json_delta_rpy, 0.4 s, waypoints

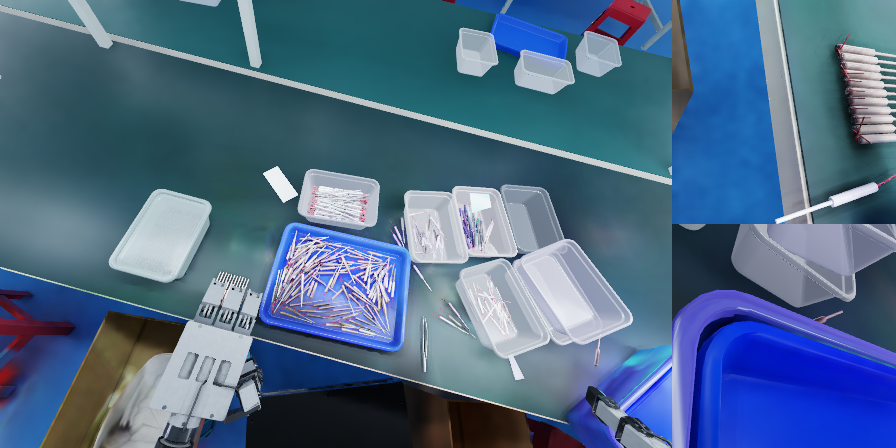R 226 -482 144, 57 -2 -82, -1 100 -4, 141, tips -102 -34 150, -164 -200 127, -135 -219 125, -105 -237 123. L 378 193 36, 18 23 -96, 96 17 22, 70, tips -101 55 141, -116 141 143, -87 156 141, -57 167 137. Camera 348 62 631, 41 -12 -90, -9 -99 10

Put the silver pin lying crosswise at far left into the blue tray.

{"right": {"thumb": {"thumb_x": 0.1, "thumb_y": 0.0, "thumb_z": 0.0}, "ring": {"ring_x": -0.1, "ring_y": -0.1, "ring_z": -0.1}}, "left": {"position": {"x": 10.1, "y": 4.3, "z": -16.1}, "rotation": {"roll": 0.1, "pitch": -0.2, "yaw": -4.2}, "grip": 0.51, "thumb": {"thumb_x": 0.0, "thumb_y": 0.3, "thumb_z": -0.1}, "index": {"index_x": 0.5, "index_y": -0.8, "index_z": -0.1}, "middle": {"middle_x": 0.1, "middle_y": -0.1, "middle_z": 0.0}, "ring": {"ring_x": 0.0, "ring_y": -0.1, "ring_z": 0.0}}}
